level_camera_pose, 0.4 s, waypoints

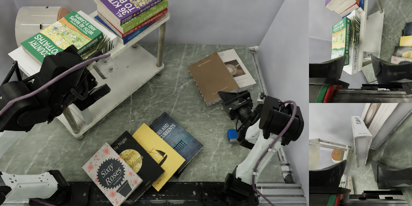R 330 895 567, -29 16 94, 44 90 -2, 84. L -186 551 412, 17 48 86, 61 63 -48, 85. Camera 957, 3 86 52, 100 -4 0
R582724392471516594544590498084 L454638353517548586561563452085

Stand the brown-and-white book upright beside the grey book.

R579724402473516595543590497084 L454638353517548586561563452086
